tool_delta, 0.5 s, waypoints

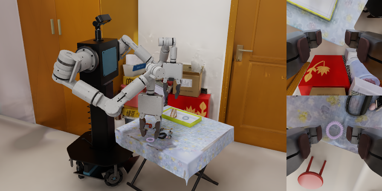R 46 839 1543, 1 100 0, 92 -1 -38, 74. L 231 762 2062, 0 100 0, -93 0 36, 71. Camera 873, 0 34 94, 100 0 0

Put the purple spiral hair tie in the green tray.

R499500511500500501499 L502498499500500500499
